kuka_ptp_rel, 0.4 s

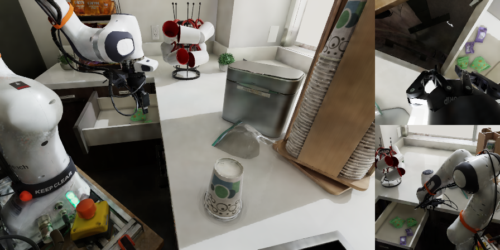R joints 9 -14 -1 -159 -3 148 29, 387 55 29, 4 -1 -100, 32 95 0, 60. Camera -64 -502 407, 68 48 -55, 58 -81 0

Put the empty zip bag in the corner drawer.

PTP_REL {A1 -6.12, A2 -0.12, A3 -7.51, A4 2.99, A5 -2.54, A6 -2.15, A7 -12.29}
